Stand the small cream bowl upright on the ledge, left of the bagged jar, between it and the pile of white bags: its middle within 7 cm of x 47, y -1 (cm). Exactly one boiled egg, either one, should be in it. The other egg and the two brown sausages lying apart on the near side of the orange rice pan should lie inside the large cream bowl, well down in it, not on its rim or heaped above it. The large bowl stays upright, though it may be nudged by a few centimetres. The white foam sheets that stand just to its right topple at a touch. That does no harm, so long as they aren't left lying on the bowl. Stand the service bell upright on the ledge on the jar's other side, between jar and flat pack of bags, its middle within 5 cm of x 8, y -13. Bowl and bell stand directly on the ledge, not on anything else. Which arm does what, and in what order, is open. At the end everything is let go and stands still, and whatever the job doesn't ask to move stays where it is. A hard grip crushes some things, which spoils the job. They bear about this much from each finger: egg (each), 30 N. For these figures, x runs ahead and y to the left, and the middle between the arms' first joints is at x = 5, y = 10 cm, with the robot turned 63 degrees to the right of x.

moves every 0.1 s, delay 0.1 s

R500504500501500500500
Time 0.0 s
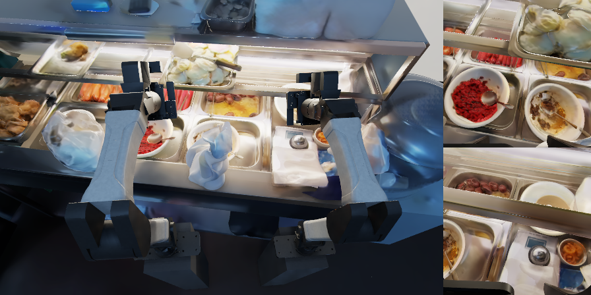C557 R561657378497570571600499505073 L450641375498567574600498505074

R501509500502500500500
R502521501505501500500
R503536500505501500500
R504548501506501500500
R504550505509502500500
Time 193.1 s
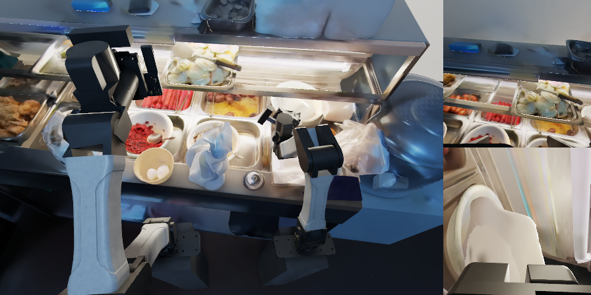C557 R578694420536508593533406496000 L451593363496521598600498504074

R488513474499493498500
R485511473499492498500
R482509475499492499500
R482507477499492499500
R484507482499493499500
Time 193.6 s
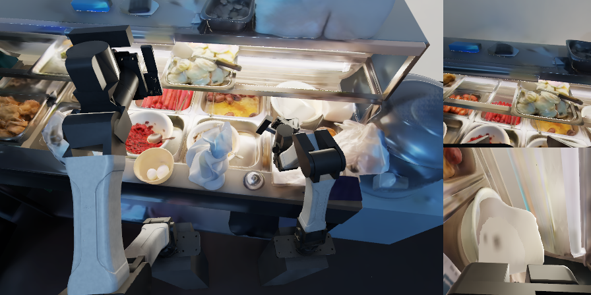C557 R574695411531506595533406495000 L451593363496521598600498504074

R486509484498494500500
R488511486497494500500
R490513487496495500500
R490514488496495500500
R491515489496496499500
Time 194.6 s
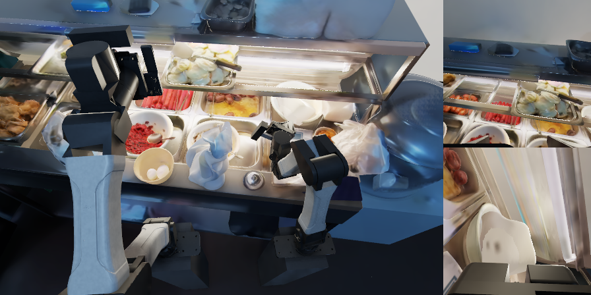C557 R567691406523502597535406493000 L451593363496521598600498504074

R498519492495498500500
R498519492495498500500
R498519492494498499500
R498518494495498500500
R498512498496498500500
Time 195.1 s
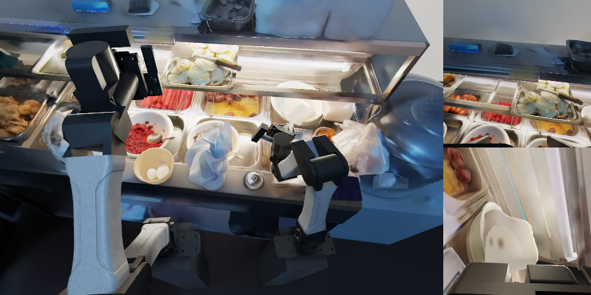C557 R567693404523503597534406495000 L451593363496521598600498504074

R499509500
R499508500
R500507500
R501507499
R501507499
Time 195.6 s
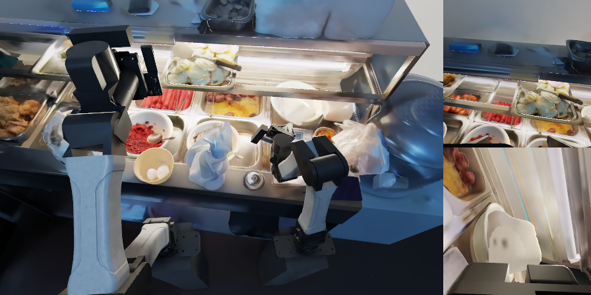C557 R566694404521504598535406497000 L451593363496521598600498504074

R501507499
R501506500
R501505500
R501505500
R501504500
R501502500
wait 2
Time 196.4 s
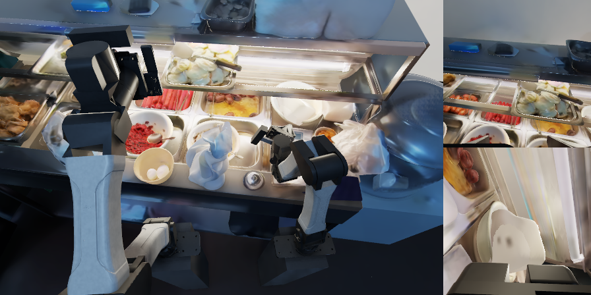C557 R566695404521506598534406499000 L451593363496521598600498504074

hold
hold
R496498501501499500507
R492498502501498499507
R483497503501495498517
R474495505502491498514
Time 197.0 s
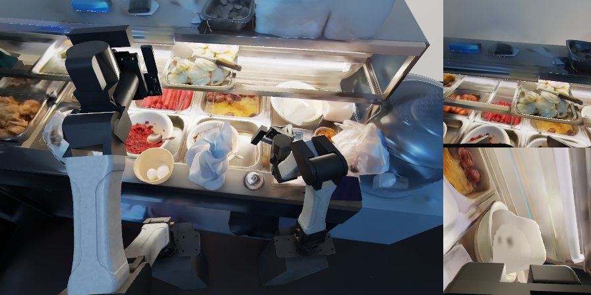C557 R566696404520507598534406499006 L451593363496521598600498504074

R468493508502489497524
R466492511503488496513
R468490516503489495526
R469488521504489495513
R473483528505490496525
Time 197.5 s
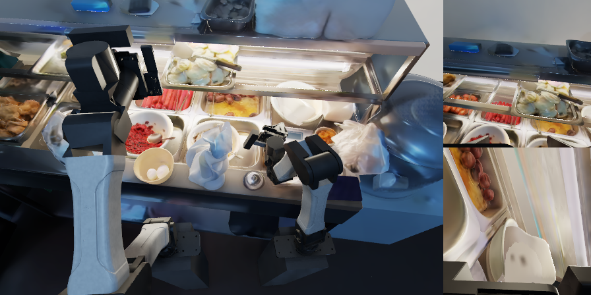C557 R555698405508508599532406505046 L451593363496521598600498504074

R475485531504490495512
R481488535503491495516
R485492538502492496500
R492495540501494496506
R499495541500495496500
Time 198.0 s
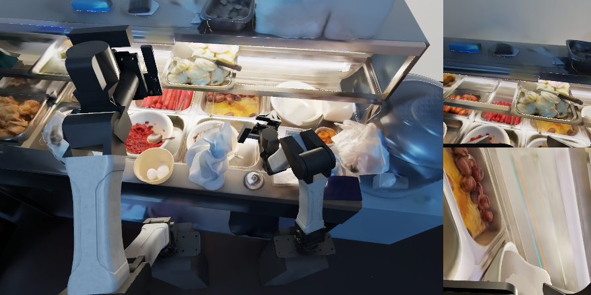C557 R546695417497505600530405505071 L451593363496521598600498504074

R506495540500497497500
R508496538499497497500
R507497535498497497500
R507498533497496497500
R505498523498497497500
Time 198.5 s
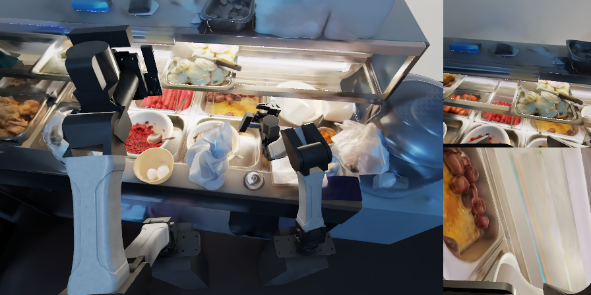C557 R548695431493506600530405508072 L451593363496521598600498504074

R506498521498498497500
R505498519498498497500
R505497521499498497500
R507495519499498497500
R507495517500499497500
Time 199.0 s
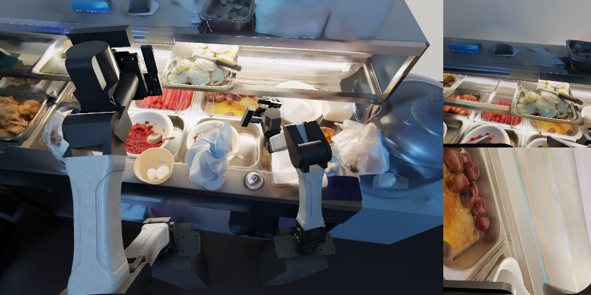C557 R549696437491510599529405512072 L451593363496521598600498504074

R506495515500499497500
R505495515500499497500
R505495513500499497500
R506494513
R506493513
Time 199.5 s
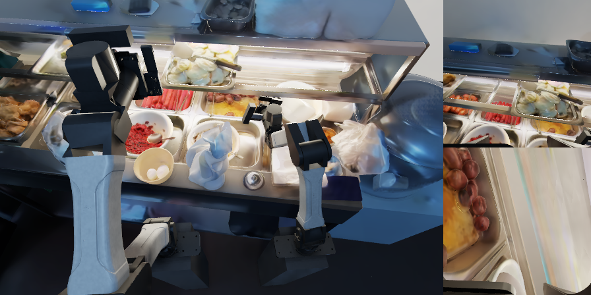C557 R550697441490512599529405515072 L451593363496521598600498504074

R505493511501500497500
R504493509501500497500
R503493507502500497500
R504492507502500497500
R504491507503500498500
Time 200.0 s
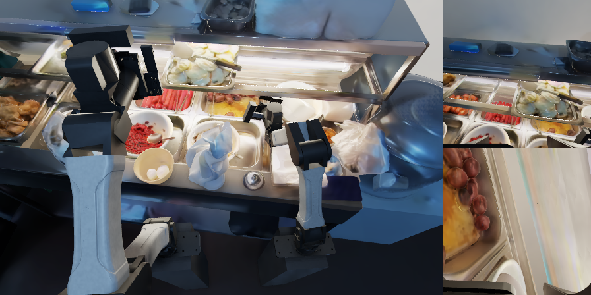C557 R551697442489513599529406516072 L451593363496521598600498504074

R504491507503500498500
R504492506502500498500
R502495503
R501498501
hold
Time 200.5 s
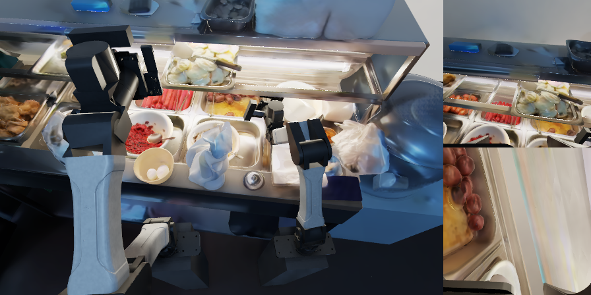C557 R552695444489511599527405514072 L451593363496521598600498504074

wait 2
R500501501
R501501502
R503501506498501500500
R504501509
R506501510497502500500
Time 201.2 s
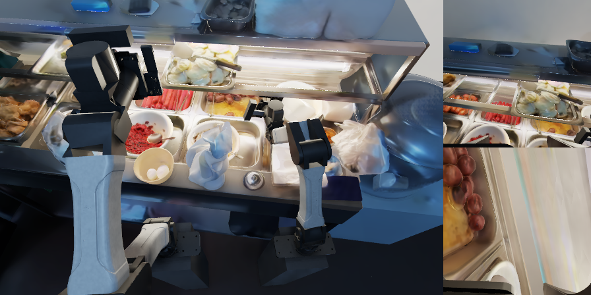C557 R552695445489512599526405515072 L451593363496521598600498504074

R506502509497502500500
R506505507496502500500
R505505507496502500500
R505506507496502500500
R505505506496502500500
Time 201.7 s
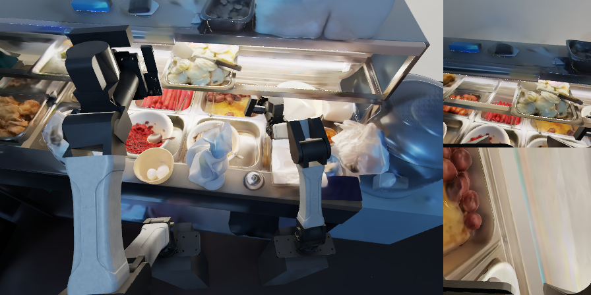C557 R553695449491515598526405517072 L451593363496521598600498504074

R505504504497502500500
R505504503497502500500
R504503502
R504503501
R503502500
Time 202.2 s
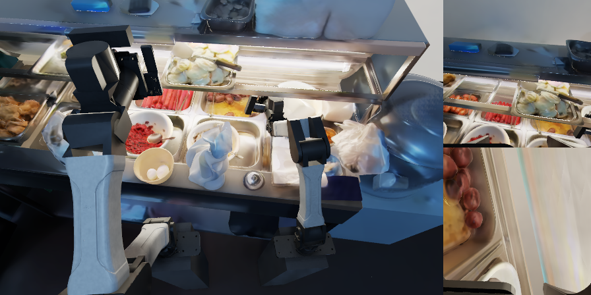C557 R554695451491518598526405519072 L451593363496521598600498504074

R503502500
R503501500
R503501500
R503500500
R503500500
R502499500
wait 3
R502500501
R503501501499500500500
R505502502497500500500
R507504503495499500500
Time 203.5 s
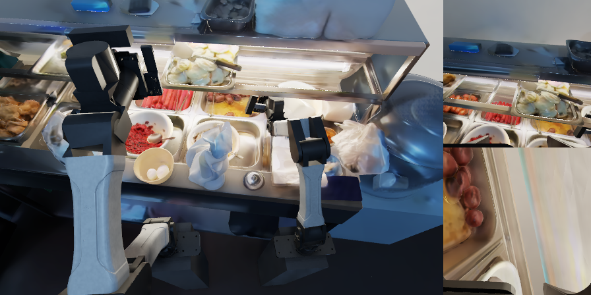C557 R555696451492519598526406520072 L451593363496521598600498504074

R508506504493498500500
R509508504492497501500
R506509503491494502500
R504511503490491503500
R502512502489490504500
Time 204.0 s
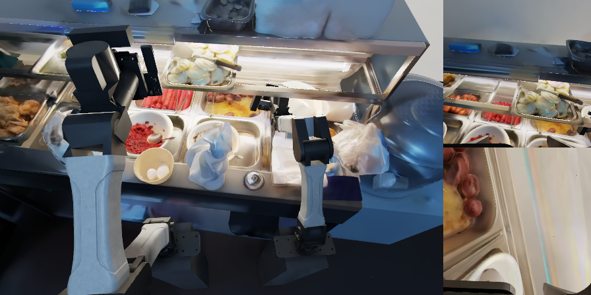C557 R560696453493525596526407526072 L451593363496521598600498504074

R502512502489489504500
R502513499489491503500
R502516497488493501500
R502517494488494500500
R502518493488495499500
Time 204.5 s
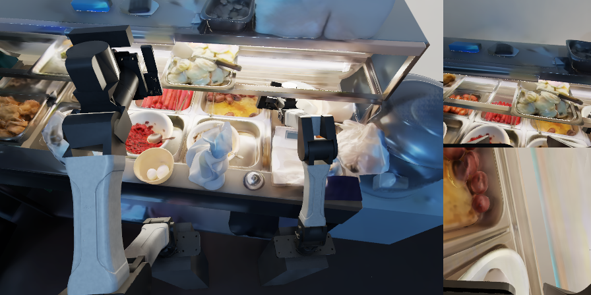C557 R564698455486535592527411538072 L451593363496521598600498504074

R504518492489494499500
R506517491489494500500
R507517490489494500500
R506516491489494500500
R504514491491494501500
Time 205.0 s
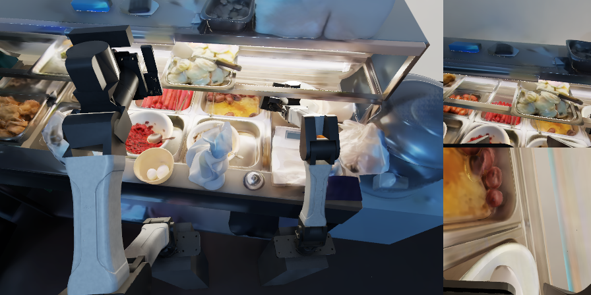C557 R566702453482545588524416548072 L451593363496521598600498504074

R505513491491495501500
R507513491492495501500
R507512492493497500500
R507511492494497500500
R509511492494498500500
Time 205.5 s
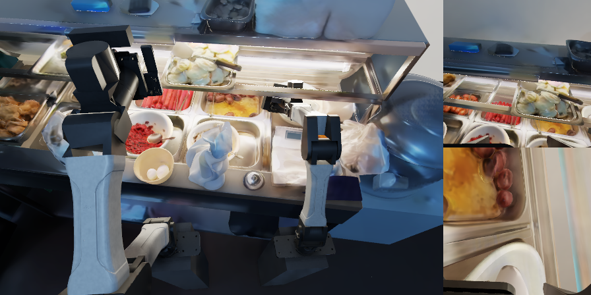C557 R566703452478551583522419555072 L451593363496521598600498504074

R509510493495499500500
R509510493496500500500
R509509494496500500500
R509509494497500500500
R509509494497500500500
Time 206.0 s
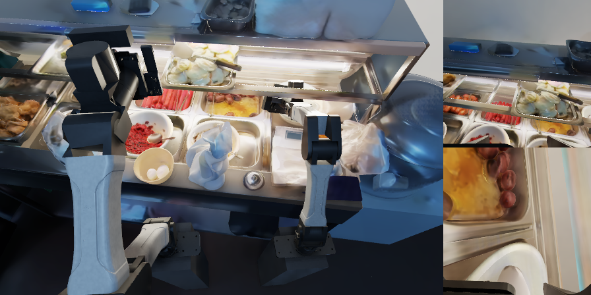C557 R566704451476552582521421557072 L451593363496521598600498504074

R509509494497500500500
R509508495497501500500
R509508495497501500500
R509508495497502500500
R509508495497502500500
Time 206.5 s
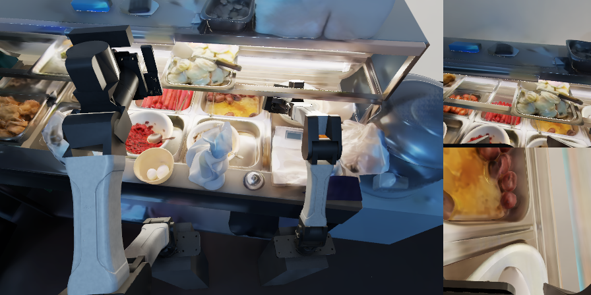C557 R566704451475552581521421557072 L451593363496521598600498504074

R509508495497502500500
R509508495497502500500
R509508495497502500500
R508508495497502500500
R508508495497502500500
R508507495497502500500
R509507495497502500500
R508507495497502500500
R508507495497502500500
R508507495497502500500
R508507495497502500500
R508507496498502500500
R509507495497503499500
R511507495497504498500
R513507494497506496500
R515507493497509495500
R519508492497512493500
R520508491496515491500
R521507489496518490500
R521506488497519489500
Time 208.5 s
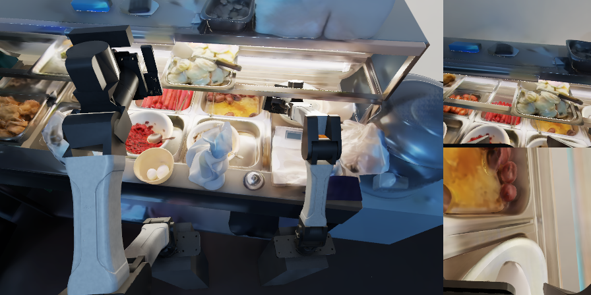C557 R569704451483554582520420557072 L451593363496521598600498504074

R519504487497519489500
R517502487498519489500
R516502488499517490500
R516500488500517490500
R516499488500516490500
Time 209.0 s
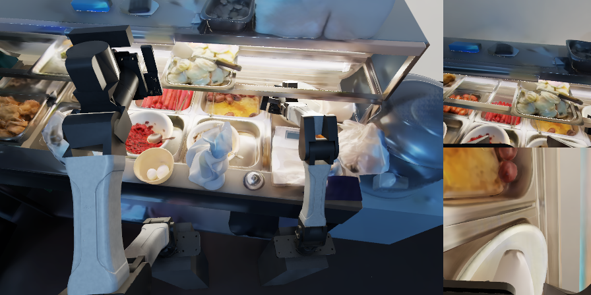C557 R572705449501557582520419555072 L451593363496521598600498504074

R514499488500515491500
R512499490501512492500
R507498492501509494500
R505498494502507495500
R504497496502506496500
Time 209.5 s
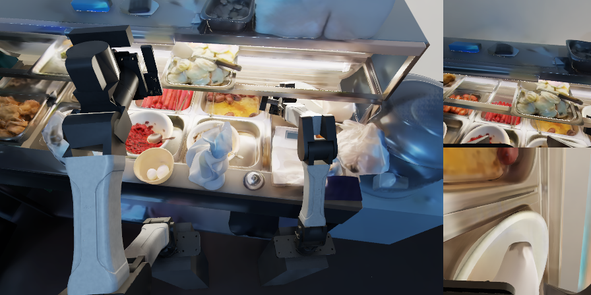C557 R576705447513557581520419554072 L451593363496521598600498504074

R503497496502505496500
R502497497502505497500
R501497498502504497500
R500494501503502498500
R498494502503501499500
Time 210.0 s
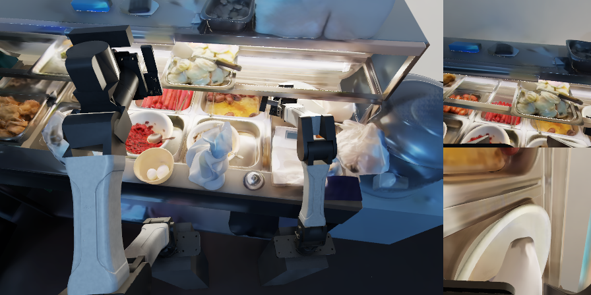C557 R577706445518557580520418554072 L451593363496521598600498504074

R497495503503500500500
R497495503
R497496503
R497496503
R497496502
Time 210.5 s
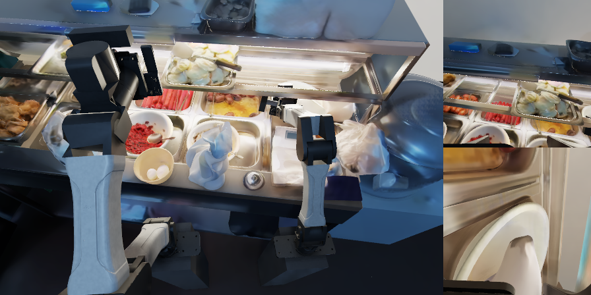C557 R577705445520556580519417553072 L451593363496521598600498504074

R497497502
R497498501
R497498501
R498499501
R498499501
R498499501500499501495
R498499501500499501495
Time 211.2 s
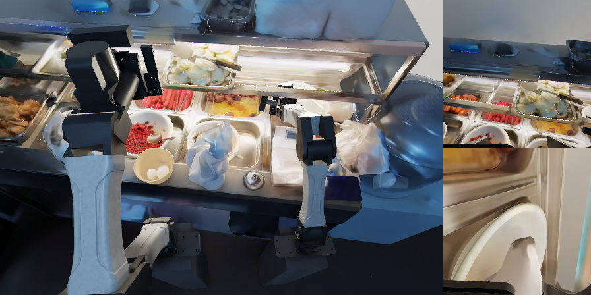C557 R577705446520555581519417552072 L451593363496521598600498504074

R498499500500499501491
R498499500500499501491
R498499500500499501495
R498499501500499501491
R499499500500499500495
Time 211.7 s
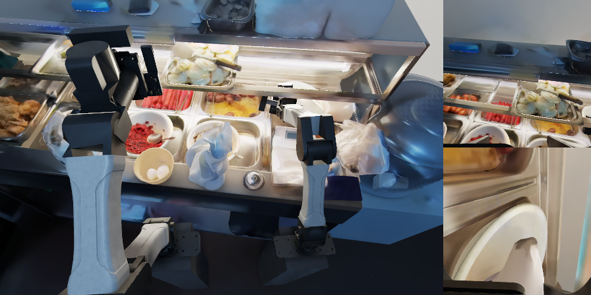C557 R577705446520555581520417552064 L451593363496521598600498504074

R499499500500499500495
R499499500500499500495
R500499500500500500505
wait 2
R500494502503501499490
R500490504506501499490
R499487503509504497490
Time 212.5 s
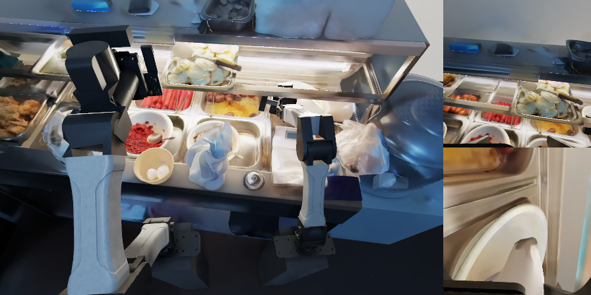C557 R577705446520555581520417552063 L451593363496521598600498504074

R499485503512506495490
R501481501514509494490
R502478500515510492490
R503477498515511492490
R504477496515512491490
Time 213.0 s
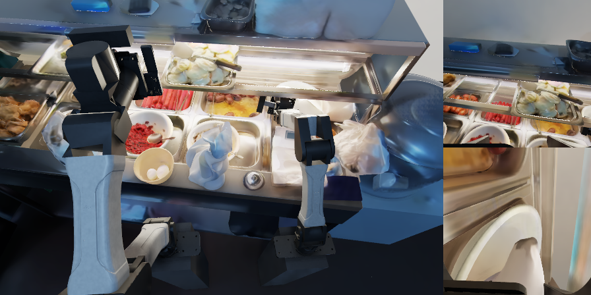C557 R576704445525547585519412543063 L451593363496521598600498504074

R505480494513511491490
R506483493511511490490
R506486493508510491490
R507489494506508492490
R507492495504507493490
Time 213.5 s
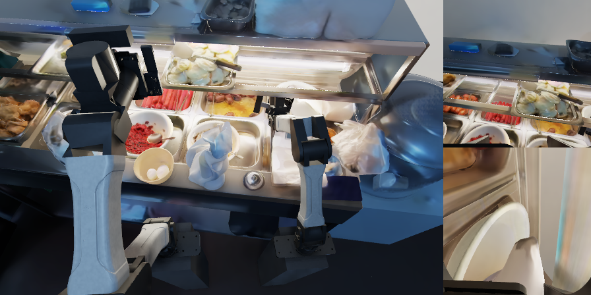C557 R575700444534535587516406531063 L451593363496521598600498504074

R507495495503506494490
R506496496502505495490
R506497496501505495490
R505499496500504496490
R505499496500504496490
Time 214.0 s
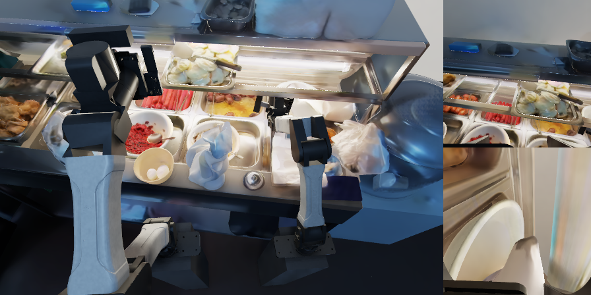C557 R576699444536531588515405528063 L451593363496521598600498504074

R505500497500503496490
R504501498500503497490
R503503498
R500505500
R499506501
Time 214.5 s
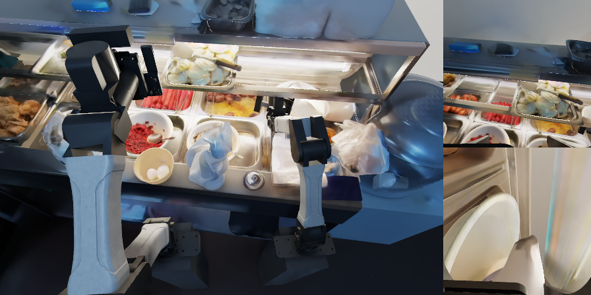C557 R577697443541528587512404526063 L451593363496521598600498504074

R498507501
R498507501
R498506501
R498505501
R498505501
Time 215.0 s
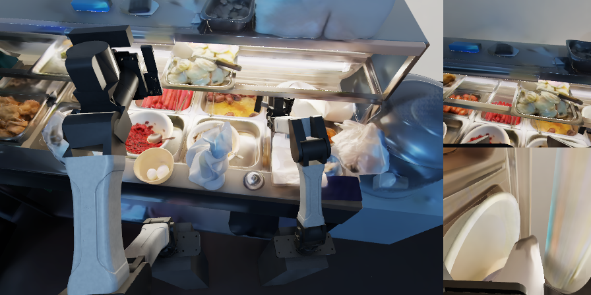C557 R577697443541528587511404526063 L451593363496521598600498504074

R498504501
R498500501501499501490
R498495502504499500490
R498491500506501498490
R497487499508502497490
R497484497509503494490
R497481495510504492490
R498477493511505491490
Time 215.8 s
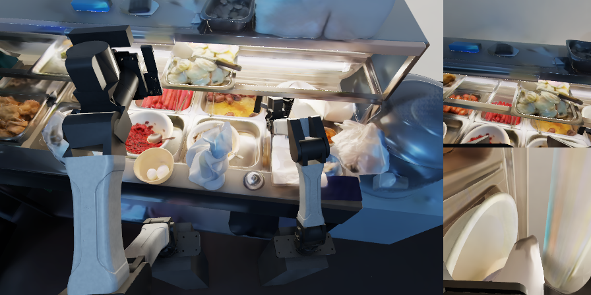C557 R577697442542523587510403521063 L451593363496521598600498504074

R498475492511505490490
R499473492511505490490
R499473492510505490490
R500476492508505490490
R499479491507505490490
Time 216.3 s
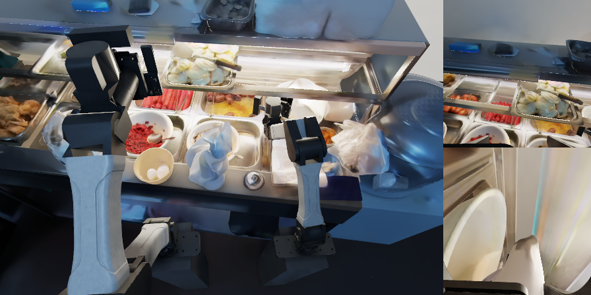C557 R576694440547511587500401512063 L451593363496521598600498504074

R499483493505504492490
R499486494503503493490
R499487496503502496490
R499487497503502497490
R498489498502501498490
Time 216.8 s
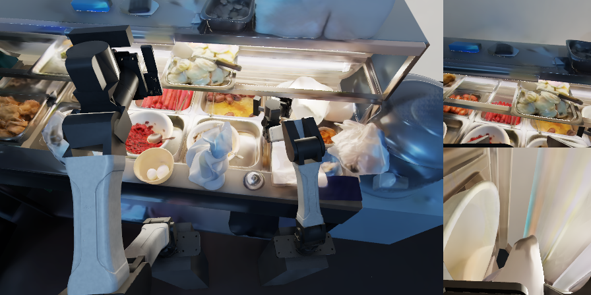C557 R576691438550505586493401509062 L451593363496521598600498504074

R498490498
R498491499
R499492499
R499493499
R500494500
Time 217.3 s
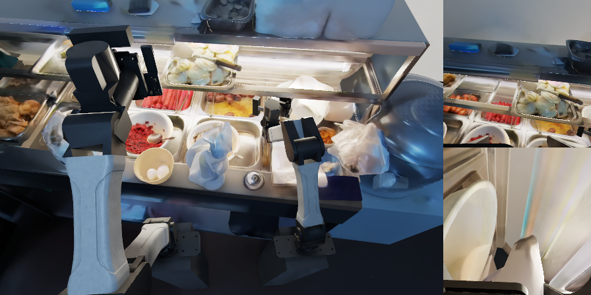C557 R576690438551503586492401509062 L451593363496521598600498504074

R500494500
R500495500
R500495500
R500495500
R500495500
R500495500
R500495500
R500495500
R500496500
R500496500
R500496500
R500496500
R500496500
R500497500
hold
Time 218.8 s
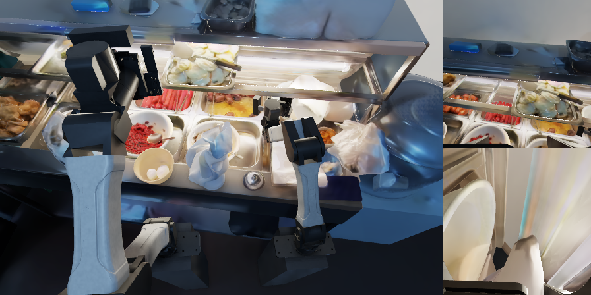C557 R576689438551503586492401508062 L451593363496521598600498504074

hold
hold
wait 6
R497496497502499500490
R495490494503498501490
R489486488504496502490
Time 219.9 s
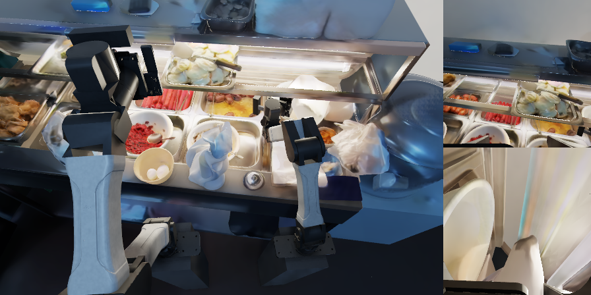C557 R576689437551503586491401508062 L451593363496521598600498504074

R482480485505494502490
R477478480506492503490
R473479478507490504490
R473483473506490504490
R474487470505490505490
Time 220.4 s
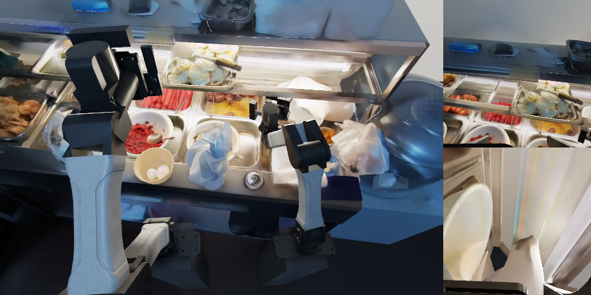C557 R570684428545503589492401508062 L451593363496521598600498504074

R476491467504491505490
R478493465504492505490
R484494478504494504490
R486495476504495504490
R488496472503496504490
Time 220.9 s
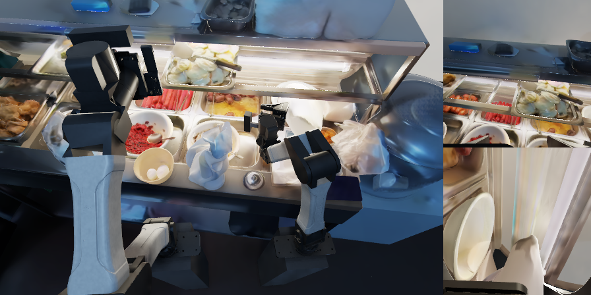C557 R562681414536504593494400506062 L451593363496521598600498504074

R491497475502497504490
R491495472502500504490
R494495469502502504490
R498500473501503503490
R501502469499505503490
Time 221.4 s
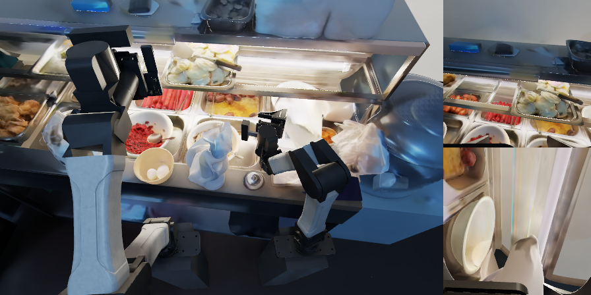C557 R558679402531504595497400505062 L451593363496521598600498504074

R503503466498507503490
R507505458496510503490
R509506456495512502490
R516510458493514502490
R521514458490516501490
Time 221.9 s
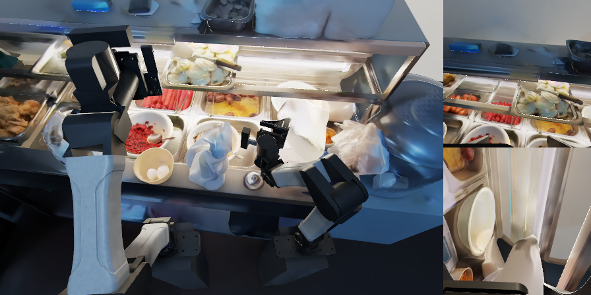C557 R558676388537504593502400504062 L451593363496521598600498504074

R525516460489517501490
R527517461488518500490
R527520462487517499490
R527521462487517499490
R527523463486517499490
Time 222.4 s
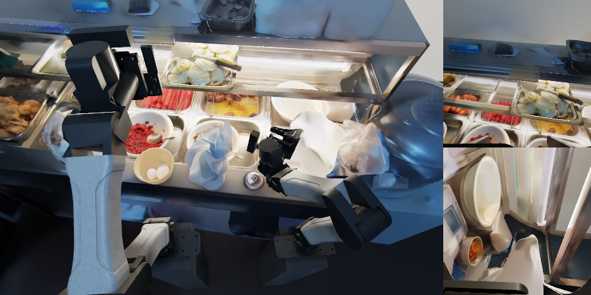C557 R567675374552511585508401509062 L451593363496521598600498504074

R526523464486516499490
R526526469485515499490
R524525473486514499490
R519519481489512498490
R517515486492511499490
